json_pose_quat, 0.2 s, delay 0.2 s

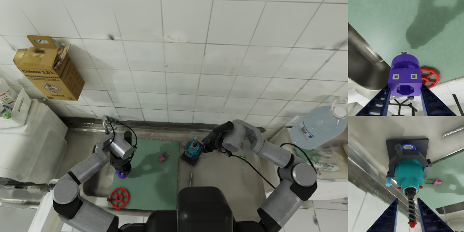R 411 -93 210, 18 30 -94, -83 55 1, 33. L 295 349 119, -17 16 -97, -55 -83 -4, 46. Camera 58 50 1170, 48 0 -88, -2 -100 -1
{"right": {"position": [0.411, -0.093, 0.210], "rotation": [0.153, -0.464, 0.868, 0.088], "gripper": 0.033}, "left": {"position": [0.295, 0.349, 0.119], "rotation": [0.053, -0.951, 0.285, 0.107], "gripper": 0.046}}

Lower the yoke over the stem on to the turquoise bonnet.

{"right": {"position": [0.412, -0.111, 0.222], "rotation": [0.158, -0.462, 0.868, 0.092], "gripper": 0.032}, "left": {"position": [0.303, 0.332, 0.133], "rotation": [0.060, -0.960, 0.258, 0.091], "gripper": 0.001}}
